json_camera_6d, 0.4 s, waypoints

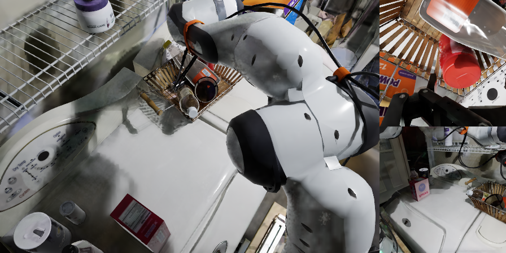R 54 -289 925, 3 25 97, -99 -14 7, 83. Camera 790, 1 -57 -82
{"arm": {"position": [0.054, -0.289, 0.925], "rotation": [-0.157, 0.959, -0.238, -0.987, -0.144, 0.071], "gripper": 0.083}}

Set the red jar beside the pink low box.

{"arm": {"position": [0.064, -0.300, 0.925], "rotation": [-0.164, 0.955, -0.249, -0.985, -0.145, 0.092], "gripper": 0.083}}
